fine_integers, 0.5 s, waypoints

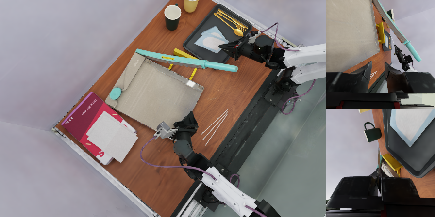R 355 -240 125, 93 -5 -36, -35 14 -92, 2. L 280 147 142, 66 -68 -32, -5 -47 88, 39. Camera 268 330 954, 14 -18 -97, -78 -62 0
35494,-24005,12534,-13301,15928,-9676,157,28028,14726,14176,19327,3965,7705,3900

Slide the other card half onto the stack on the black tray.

37180,-30582,8562,-12397,17819,-11822,0,29226,18126,15707,20187,2028,11404,4572
